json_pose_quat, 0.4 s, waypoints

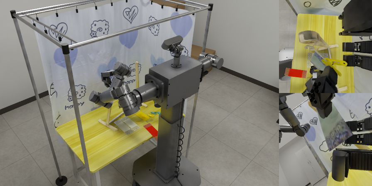R 431 111 246, -13 84 53, -30 -54 78, 45, tips -59 -64 138, -70 -117 137, -46 -135 136, -6 -90 64. L 485 169 411, -30 -16 -94, 81 49 -34, 27, tips -57 90 121, -59 122 118, -36 145 125, -11 105 32. Camera -910 1076 1458, 63 -53 -56, -65 -76 0
{"right": {"position": [0.431, 0.111, 0.246], "rotation": [0.104, -0.130, 0.467, 0.868], "gripper": 0.045, "thumb": [-0.059, -0.064, 0.138], "index": [-0.070, -0.117, 0.137], "middle": [-0.046, -0.135, 0.136], "ring": [-0.006, -0.090, 0.064]}, "left": {"position": [0.485, 0.169, 0.411], "rotation": [0.092, -0.486, -0.857, 0.145], "gripper": 0.027, "thumb": [-0.057, 0.090, 0.121], "index": [-0.059, 0.122, 0.118], "middle": [-0.036, 0.145, 0.125], "ring": [-0.011, 0.105, 0.032]}}

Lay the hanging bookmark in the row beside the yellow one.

{"right": {"position": [0.429, 0.117, 0.252], "rotation": [0.103, -0.126, 0.469, 0.868], "gripper": 0.033, "thumb": [-0.060, -0.070, 0.134], "index": [-0.065, -0.107, 0.130], "middle": [-0.041, -0.123, 0.129]}, "left": {"gripper": 0.030, "middle": [-0.035, 0.145, 0.125]}}
